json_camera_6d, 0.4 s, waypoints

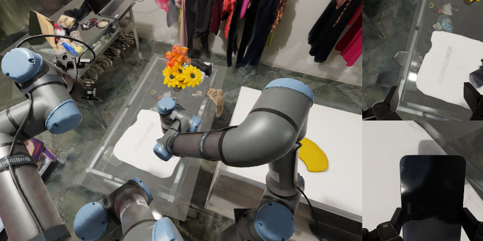R -53 109 1068, 2 56 83, 36 77 -53, 72. L -333 -76 733, 3 14 99, 100 3 -3, 83. Camera 1031, -2 -56 -83
{"right": {"position": [-0.053, 0.109, 1.068], "rotation": [0.934, -0.306, 0.186, 0.358, 0.768, -0.531], "gripper": 0.072}, "left": {"position": [-0.333, -0.076, 0.733], "rotation": [0.038, -0.990, 0.136, 0.999, 0.034, -0.033], "gripper": 0.083}}

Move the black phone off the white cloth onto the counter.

{"right": {"position": [0.060, 0.109, 1.019], "rotation": [0.933, -0.307, 0.186, 0.358, 0.767, -0.532], "gripper": 0.032}, "left": {"position": [-0.244, -0.041, 0.809], "rotation": [0.126, -0.963, 0.238, 0.991, 0.112, -0.071], "gripper": 0.070}}
